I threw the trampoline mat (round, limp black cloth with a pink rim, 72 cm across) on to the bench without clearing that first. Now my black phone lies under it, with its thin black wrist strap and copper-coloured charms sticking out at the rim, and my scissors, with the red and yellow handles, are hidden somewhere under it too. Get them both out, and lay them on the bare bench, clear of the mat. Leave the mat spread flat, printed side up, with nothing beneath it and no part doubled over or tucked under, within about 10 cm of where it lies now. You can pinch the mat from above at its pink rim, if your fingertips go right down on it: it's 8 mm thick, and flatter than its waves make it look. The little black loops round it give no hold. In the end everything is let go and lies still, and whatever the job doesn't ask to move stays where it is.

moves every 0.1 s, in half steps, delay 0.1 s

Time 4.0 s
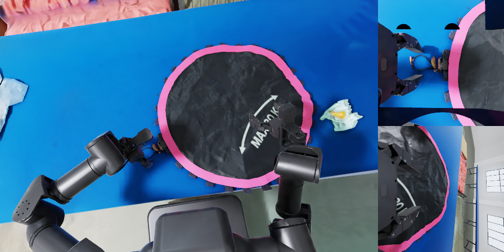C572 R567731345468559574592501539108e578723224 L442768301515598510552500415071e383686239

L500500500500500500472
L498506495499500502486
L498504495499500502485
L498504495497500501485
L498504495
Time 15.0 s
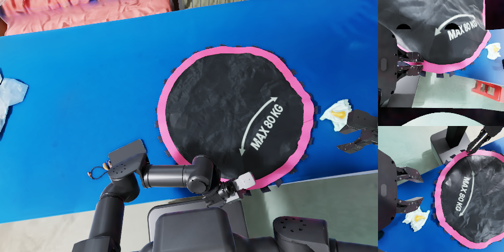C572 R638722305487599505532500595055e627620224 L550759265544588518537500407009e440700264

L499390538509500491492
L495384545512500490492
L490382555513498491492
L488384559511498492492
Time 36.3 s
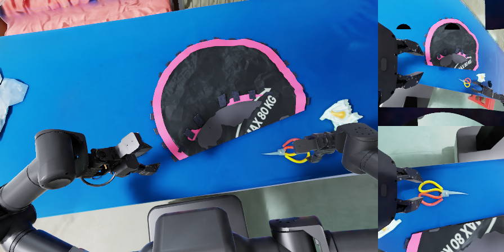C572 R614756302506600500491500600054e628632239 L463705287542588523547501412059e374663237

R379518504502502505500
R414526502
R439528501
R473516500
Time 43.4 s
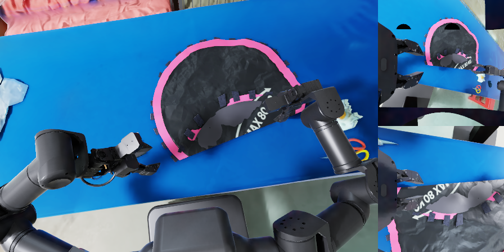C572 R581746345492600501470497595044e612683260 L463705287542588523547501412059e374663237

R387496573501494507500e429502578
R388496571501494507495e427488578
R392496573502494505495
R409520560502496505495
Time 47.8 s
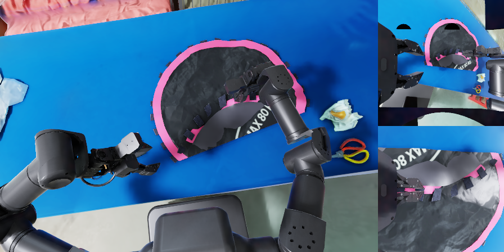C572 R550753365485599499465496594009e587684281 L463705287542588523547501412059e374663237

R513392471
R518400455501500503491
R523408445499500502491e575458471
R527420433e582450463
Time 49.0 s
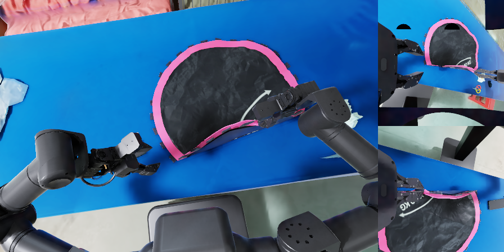C572 R567721318484599495466499594009e626656249 L463705287542588523547501412059e374663237

R543546401
R541562404
R540572408
R535580421497502501491
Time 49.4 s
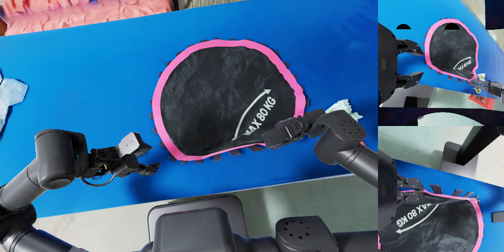C572 R574733300485599495465499594009e631641234 L463705287542588523547501412059e374663237

R532576422
R529584429
R524588434
R516582450e500504513
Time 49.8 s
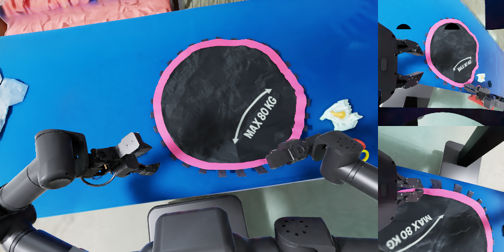C572 R579749287484599495465499594009e631636230 L463705287542588523547501412059e374663237

R512576463e501516521
R507562477
R505548482
R502526487497500501536
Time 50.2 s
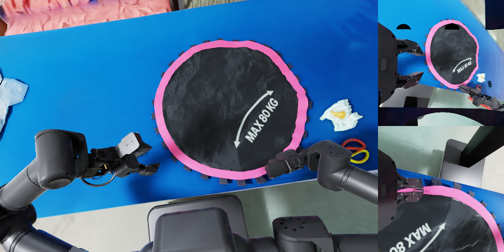C572 R581762283484599495465500594009e631638233 L463705287542588523547501412059e374663237

R500510491497500501536
R499500502500500500529
R498498504502500501512
R498498504
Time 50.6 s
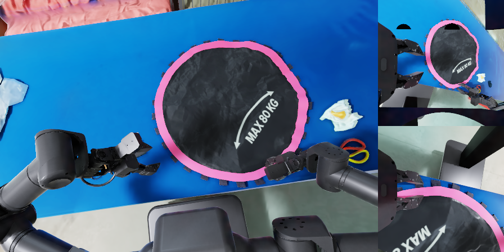C572 R581763281484598493465501594043e631639233 L463705287542588523547501412059e374663237

R498498504
R498498504
hold
hold
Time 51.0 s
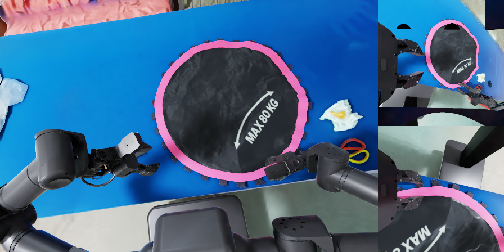C572 R581763281484598493465501594044e631639233 L463705287542588523547501412059e374663237

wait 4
R500480500500500500507
R502462501500500500507
R507430504500500500515
R513406505500500500512
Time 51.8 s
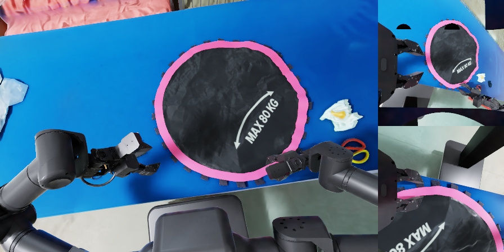C572 R581756281483598493466501594052e630633230 L463705287542588523547501412059e374663237

R529396514501498498508
R538400517
R536424518
R529448514
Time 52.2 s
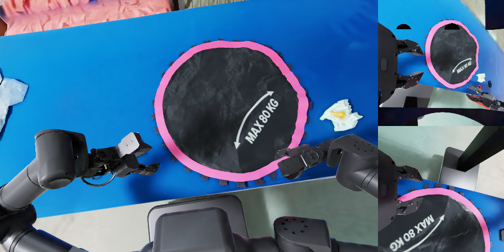C572 R586738283483598492465501594059e628623223 L463705287542588523547501412059e374663237

R514476507
R507492504
hold
hold
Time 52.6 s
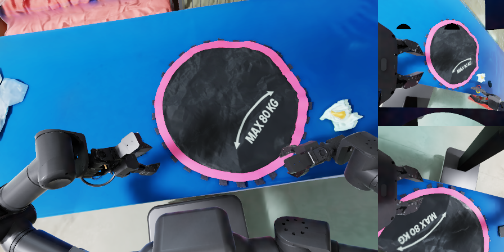C572 R588733284484598493465501594059e627621220 L463705287542588523547501412059e374663237

hold
hold
hold
hold
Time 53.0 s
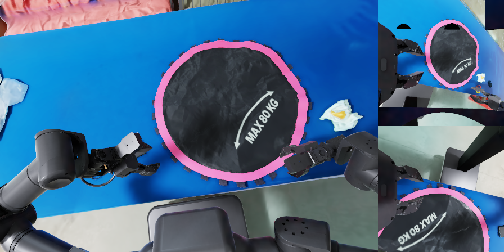C572 R588733284484598493465501594059e627621220 L463705287542588523547501412059e374663237

hold
hold
hold
hold
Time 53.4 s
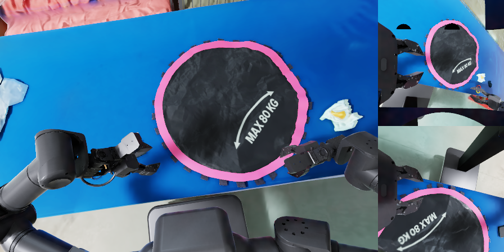C572 R588733284484598493465501594059e627621220 L463705287542588523547501412059e374663237

hold
hold
hold
hold
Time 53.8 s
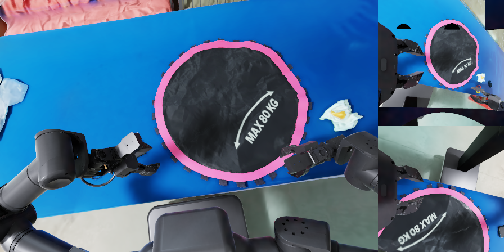C572 R588733284484598493465501594059e627621220 L463705287542588523547501412059e374663237

done
